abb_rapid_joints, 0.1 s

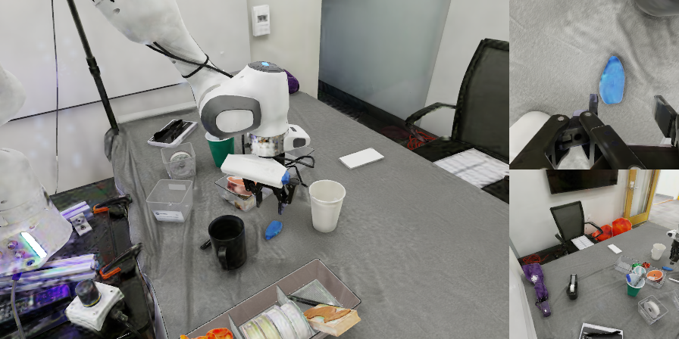R joints -31 26 11 -125 -10 150 -48, 519 -188 86, -2 -1 -100, -56 83 0, 57. Camera 244 -727 617, 34 75 -57, 89 -45 -6
MoveAbsJ [-31.3,26.0,10.8,-125.4,-10.0,150.0,-48.2], vmax, fine, tool0;
g_MoveTo 57.5;

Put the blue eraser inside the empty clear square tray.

MoveAbsJ [-32.0,27.2,11.5,-124.0,-9.9,149.8,-48.9], vmax, fine, tool0;
g_MoveTo 57.8;
